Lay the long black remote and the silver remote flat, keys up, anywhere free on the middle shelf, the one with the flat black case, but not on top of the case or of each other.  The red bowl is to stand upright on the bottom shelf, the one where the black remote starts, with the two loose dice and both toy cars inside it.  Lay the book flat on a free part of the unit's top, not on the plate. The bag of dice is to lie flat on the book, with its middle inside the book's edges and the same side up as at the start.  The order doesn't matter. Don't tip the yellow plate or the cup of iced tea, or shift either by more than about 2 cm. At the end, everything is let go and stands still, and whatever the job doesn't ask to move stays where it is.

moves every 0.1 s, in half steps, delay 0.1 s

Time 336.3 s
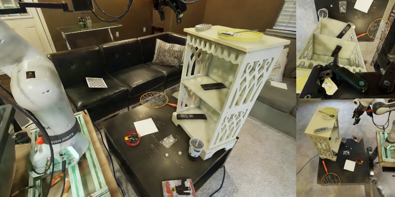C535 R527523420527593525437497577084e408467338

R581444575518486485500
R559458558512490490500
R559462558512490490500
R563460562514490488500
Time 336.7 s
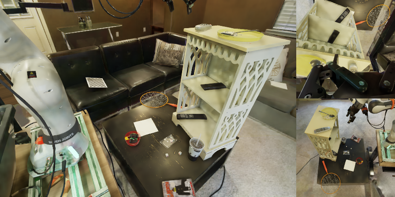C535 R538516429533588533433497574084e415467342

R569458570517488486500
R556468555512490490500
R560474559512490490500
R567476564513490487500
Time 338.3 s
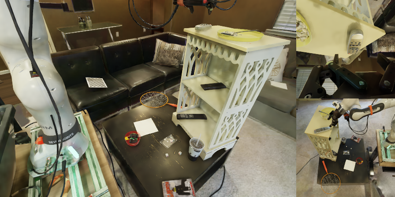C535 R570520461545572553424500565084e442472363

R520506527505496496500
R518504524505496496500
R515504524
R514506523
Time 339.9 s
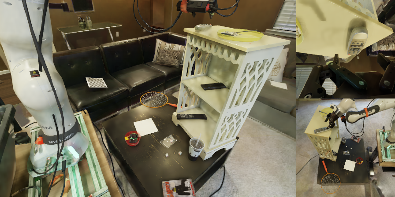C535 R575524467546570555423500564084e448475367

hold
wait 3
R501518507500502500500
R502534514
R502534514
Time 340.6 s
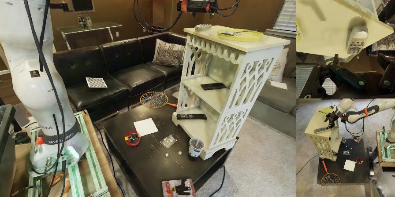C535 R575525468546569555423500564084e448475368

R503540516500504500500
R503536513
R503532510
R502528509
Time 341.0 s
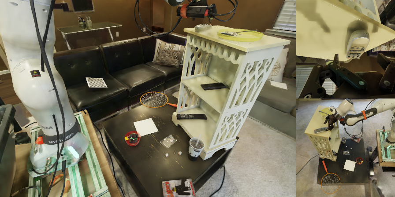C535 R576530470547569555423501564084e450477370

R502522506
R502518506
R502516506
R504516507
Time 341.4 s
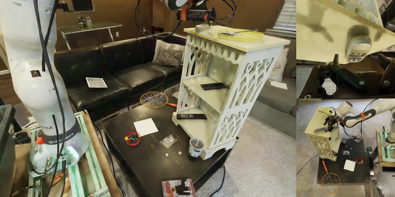C535 R577533471547569555424501564084e451478372

R505516509
R505510506
R504506505
hold
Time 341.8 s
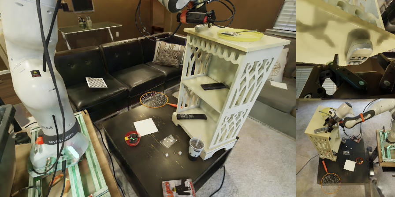C535 R578536472547570554424501565084e452478372

hold
hold
hold
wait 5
R502500499501502502460
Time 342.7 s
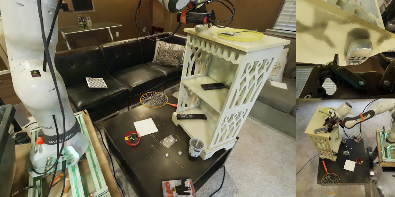C535 R578536472547569555424500565084e452479373

R502498499501500502460
R500498500500500500460
R500498500498500501460
R498498501498500501460
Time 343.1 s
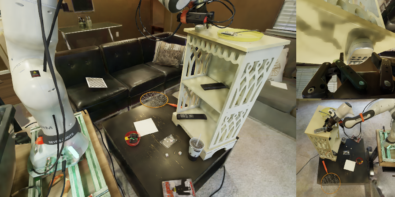C535 R578535472547569555424500565058e453479373

R497500500498500501460
R497500500498500501460
R497500500498500501460
R493482495498498501460
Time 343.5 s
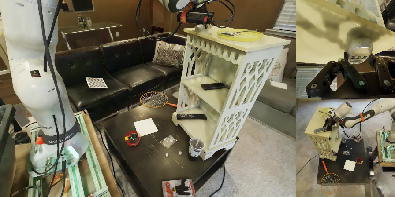C535 R578535472547569555424499565046e453479373

R489464491
R474450475497500500490
R457440458
R435446437496504498490
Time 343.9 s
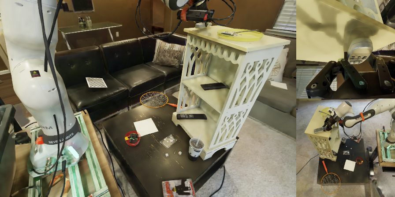C535 R577532473547569555424499565046e451478372

R417460423
R404472416496506498490
R397486411497506497490
R396494410499508496490
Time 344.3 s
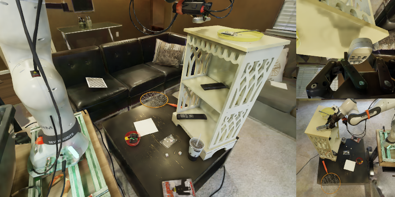C535 R570525466548569554425500567046e444473365

R396500410501508494490
R417502426501506494490
R417506426501506494490
R417510423501506494490
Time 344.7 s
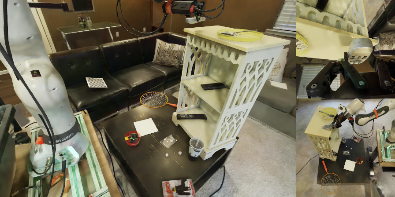C535 R559524457551569552428501569046e433468357

R412514420501508494490
R425512432501506494490
R425518429501506494490
R427526425502508493490
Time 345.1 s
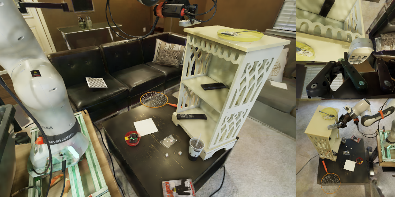C535 R551527449553568551430501571046e425467350

R430532423502508493490
R436546420499510493490
R442556421498512494490
R455548434499510496490
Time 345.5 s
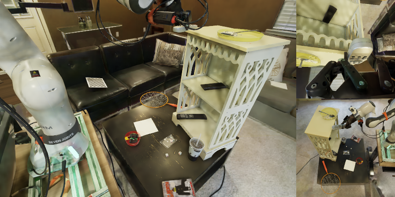C535 R543532440555568549433501574046e418466344

R468556440499510496490
R482564444499512496490
R490564448497512497490
R501572452497512497490
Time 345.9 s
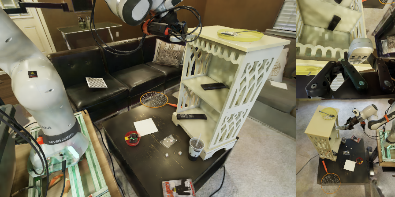C535 R540541433557568545437501578046e415466343

R513578460497512500490
R523584462497512500490
R521566472499508498490
R528566477497508497490
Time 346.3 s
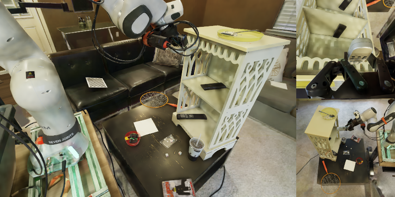C535 R542553427558570541442501581046e418466346

R533566480499508498490
R540574477499510498490
R534558482499508498490
R542558485499508498490
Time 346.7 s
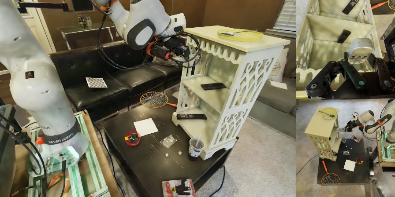C535 R546564424559572537445502584046e426467351

R551558489500510497490
R559564487500510497490
R551552489500508497490
R555554491500508497490
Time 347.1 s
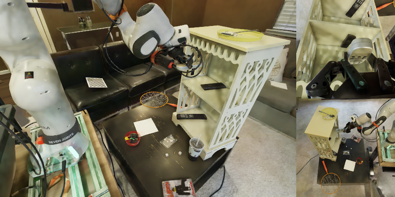C535 R552574422560573534449501586046e435469356

R559556492500508497490
R567562493499508496490
R556548495499506496490
R560552497501506494490
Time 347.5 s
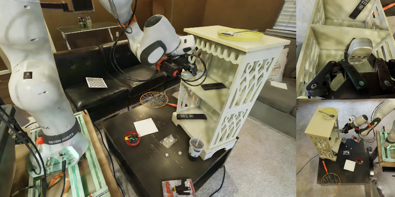C535 R559583421560574531453501588045e445473361

R564552499501508494490
R571558498502508496490
R558544498502506496490
R564546499501506494490
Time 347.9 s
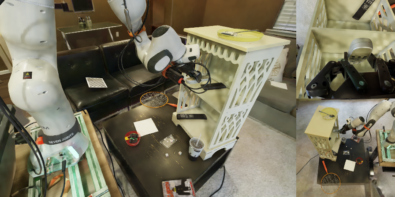C535 R566592421561574529456501590045e455478366

R567548502502506493490
R574554504502506493490
R561542504502504493490
R566544504502504493490
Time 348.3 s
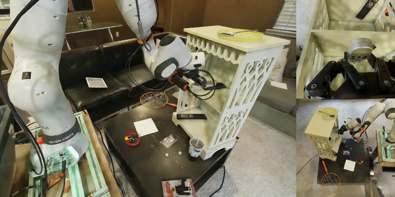C535 R575600421562574527459501591045e464485370

R572544508504504492490
R580548511504504492490
R566538510504502492490
R570538515502502490490
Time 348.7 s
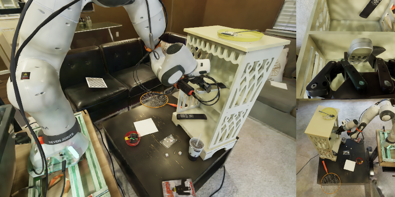C535 R583608422563573526461501592045e472493373

R571536516504502489490
R572532521504500489490
R560524515502500490490
R557516515502500493490
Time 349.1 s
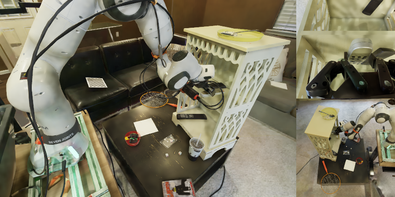C535 R592615424565572526463501593045e478501376

R550510516502500493490
R546504514
R539504512
R532504507
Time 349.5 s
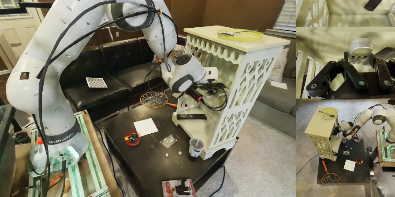C535 R598618426566570526463500593045e482507377

R524502504
R520504502
R517506502
R516508500
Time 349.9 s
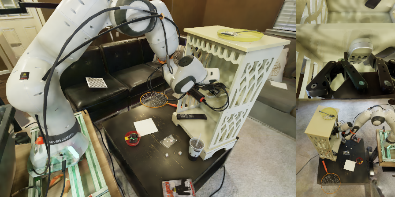C535 R601619427567569526463500593045e483510378

R516508500
R512504498
R509500498
R505500496
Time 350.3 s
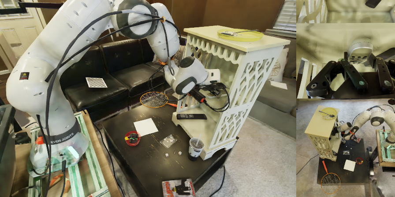C535 R603621428567569527463500593045e484512378

R503500495
R503500495
R501500494
R501500494
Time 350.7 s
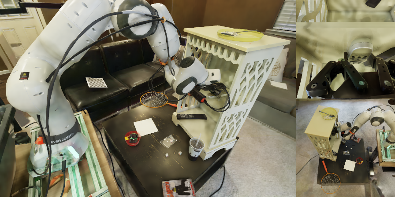C535 R603621428567569527463500593045e484513378

hold
hold
hold
hold
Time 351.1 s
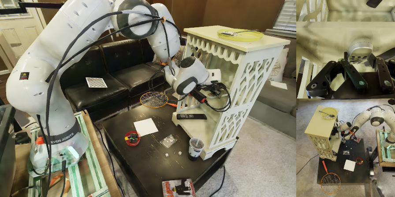C535 R603621427567569526463501593045e484513378

hold
R497500500500500500518
R497500500500500500518
R497500500500500500518
R497498500500500500512
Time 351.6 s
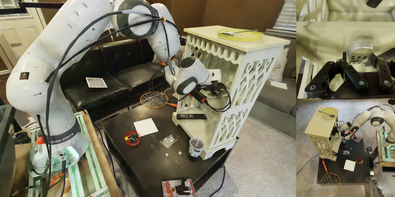C535 R603621427567569526463501593055e484512378

R479484494
R464470488
R441456479
R420442473501500502500
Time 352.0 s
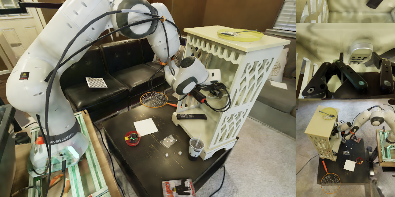C535 R602620427567570526463501593063e484511378

R410438471
R396440475502500506500
R387444480503500510500
R398452487505500512500
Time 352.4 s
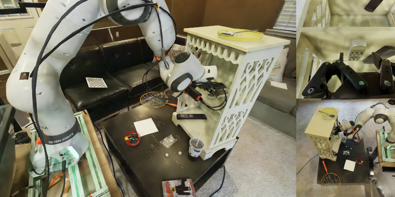C535 R593614423566571526463500593063e479502375

R397464498506500516500
R396478506508502522500
R396500522510506531500
R399514535511508535500
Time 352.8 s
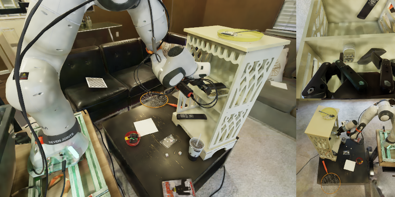C535 R581611423560575527465494593063e473493372

R428510529509506526500
R441522536508510522500
R451536541508514522500
R450548550508516525500
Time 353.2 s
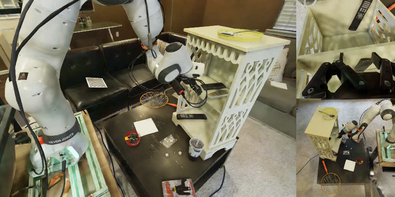C535 R570615428549582528469486594063e470490372

R458560562508516522500
R470568567507516518500
R483576567507518515500
R494562552505514509500
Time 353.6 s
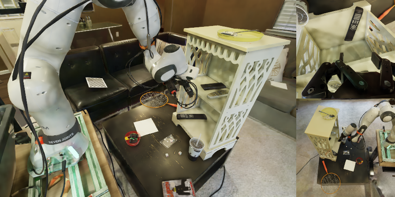C535 R563623435541587528478480595063e470493377

R501566548504514507500
R506572547502514506500
R507580552504516505500
R507564546503512503500
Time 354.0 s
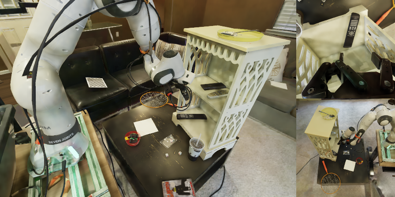C535 R561633441539588527485478596063e472499384

R510570546504512502500
R514574545503512500500
R519584547504514499500
R518570540503512497500
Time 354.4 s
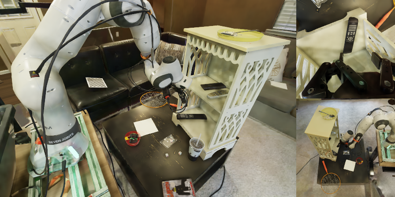C535 R560643447537589525490477597063e474508390

R519576541502510496500
R523578540502510496500
R527586542503510495500
R525570536503508495500
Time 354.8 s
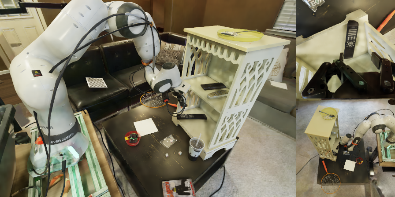C535 R561654451537590524494477597063e476517396

R528576537503508495500
R531580534503508495500
R534588537502508496500
R527572532502508496500
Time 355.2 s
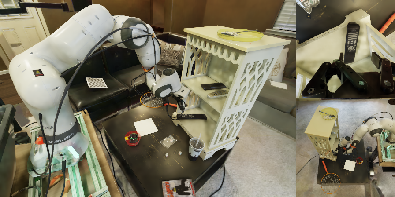C535 R563665455538590523497476597063e477528400

R526570531502506496500
R524562529502506496500
R523558528
R522552523
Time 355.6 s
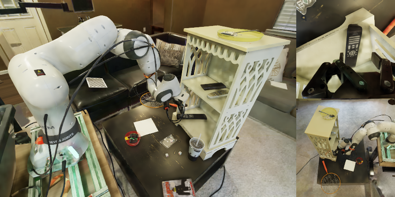C535 R565675457539589522499477597063e477539403

R518542521
R515536518
R513530515
R512526514
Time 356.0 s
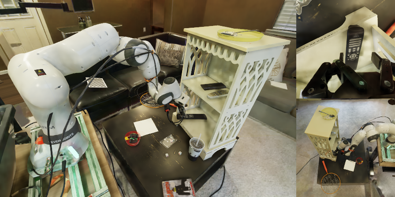C535 R567681459540589522499477597063e477547404

R510526512
R509526514
R509526514
R507522512
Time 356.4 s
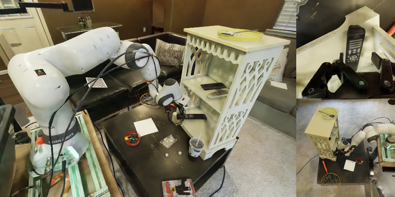C535 R569683460540589522499477597063e477551403

R505516509
R502510509
R501506507
R501506507
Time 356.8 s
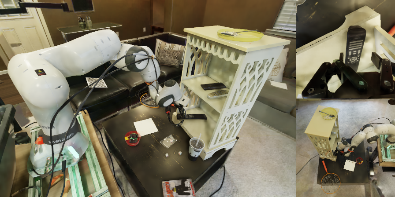C535 R569685460540589522499476597063e476553404

R499506506
R499506506
R500504503
hold
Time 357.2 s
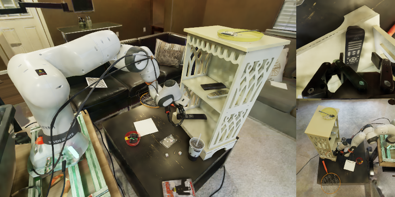C535 R569685461540589522500476597063e476554404

hold
hold
hold
hold
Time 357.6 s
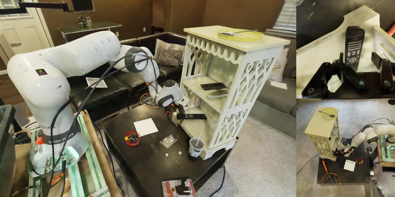C535 R569686461541589522500476597063e475555404

hold
hold
R503518503500500500516
R505534506500500500516
R505536506500500500514
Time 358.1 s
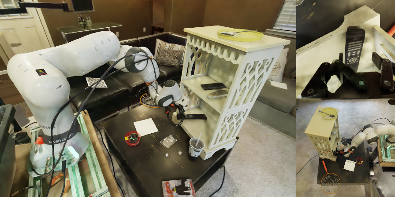C535 R569686461540589522500476597070e475556404

R509540508500500500505
R512540508
R515536511
R515530511
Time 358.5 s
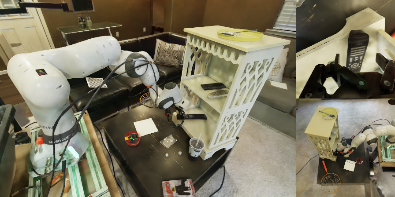C535 R570692461539589521499477597079e475561404

R513524510
R512522508
R511520507
R511520507
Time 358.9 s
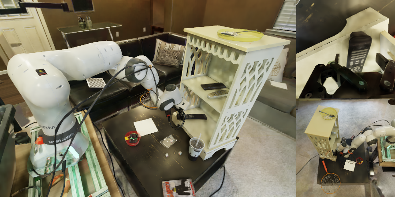C535 R571695462539589522498477597079e474567403

R512522505
R509516505
R508512504
R507506502
